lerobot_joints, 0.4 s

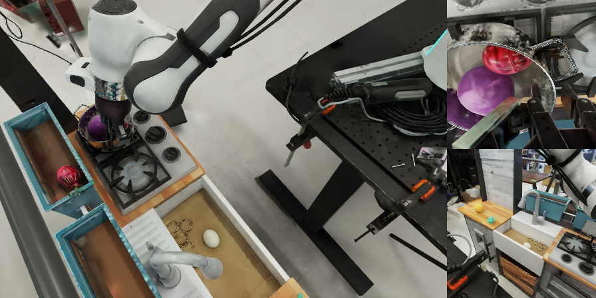R joints -29 77 4 -56 9 150 -35, 744 -360 194, 32 -2 -95, 3 100 -1, 30. Camera 741 117 815, -29 -42 -86, -83 56 0
{"j1.pos": -29.2, "j2.pos": 76.8, "j3.pos": 3.5, "j4.pos": -55.6, "j5.pos": 9.3, "j6.pos": 149.9, "j7.pos": -35.1, "grip.pos": 34}

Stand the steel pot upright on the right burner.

{"j1.pos": -31.0, "j2.pos": 61.6, "j3.pos": 4.4, "j4.pos": -75.2, "j5.pos": 10.2, "j6.pos": 154.2, "j7.pos": -36.8, "grip.pos": 33}
